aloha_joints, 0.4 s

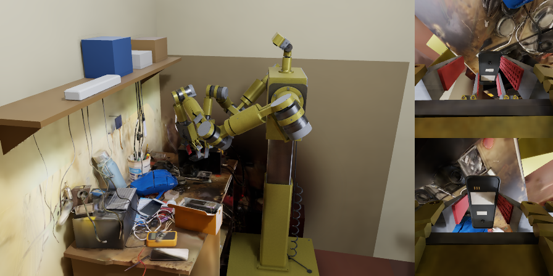R joints -50 106 -154 92 30 -112 25, 411 -43 166, 9 13 -99, -80 59 0, 50. L joints -147 -104 146 -64 -59 98 -119, 442 26 193, -20 -28 -94, 82 -58 -1, 62. Camera 126 1768 928, 13 -93 -34, -99 -14 0
[-2.565, -1.819, 2.542, -1.121, -1.024, 1.714, -2.078, 0.74, -0.875, 1.855, -2.690, 1.614, 0.515, -1.951, 0.434, 0.60]

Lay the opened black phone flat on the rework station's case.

[-2.565, -1.819, 2.542, -1.121, -1.024, 1.713, -2.078, 0.77, -0.808, 1.630, -2.373, 1.807, 0.566, -2.266, 0.728, 0.54]
